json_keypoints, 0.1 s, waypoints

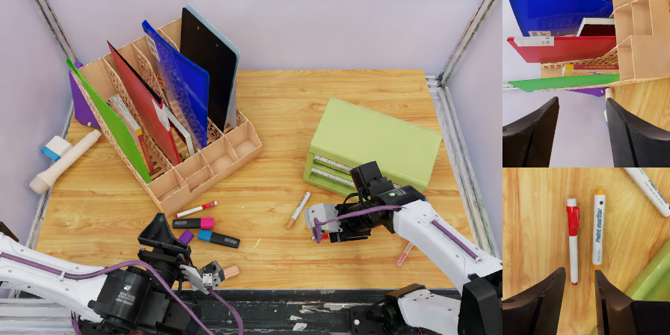R 207 -194 66, 13 45 -88, 96 17 23, 31. L 144 189 213, 95 -26 -19, -22 -7 -97, 46. Camera -167 7 972, 51 1 -86, 2 -100 -1
{"right": {"points": [191.6, -248.6, 171.9, 182.7, -198.4, 60.4, 231.2, -189.8, 71.8]}, "left": {"points": [30.6, 220.7, 236.0, 136.9, 187.0, 180.7, 151.3, 191.8, 245.3]}}

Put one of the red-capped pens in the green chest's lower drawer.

{"right": {"points": [190.1, -249.6, 169.6, 179.5, -200.4, 57.8, 228.2, -191.3, 68.7]}, "left": {"points": [31.1, 222.0, 236.7, 137.0, 187.7, 181.2, 151.6, 192.3, 245.4]}}
